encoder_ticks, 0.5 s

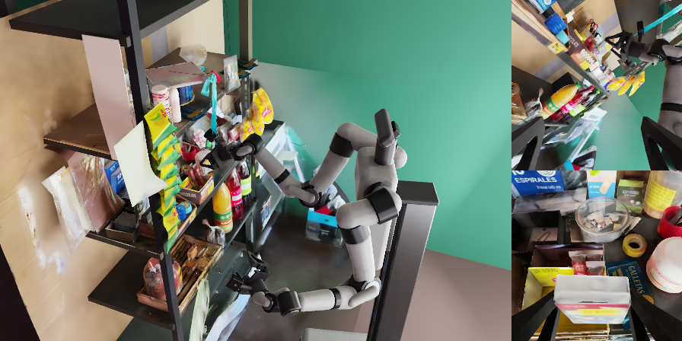R joints -15 -20 9 -117 -22 75 2, 665 -239 145, 81 -26 -53, -31 -95 0, 54. L joints 21 9 36 -125 39 71 -74, 459 194 36, 53 -83 16, -55 -20 81, 81. Torso joints 707. Base. Camera 278 1336 1197, 10 -82 -56, -99 -12 0
1882,1820,2145,716,1796,2897,2065,54,2286,2147,2455,624,2492,2856,1208,81,707,0,0,2048

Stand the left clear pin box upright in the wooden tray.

1808,1733,2101,931,1757,2817,2046,50,2286,2147,2455,624,2492,2856,1208,80,707,0,0,2048
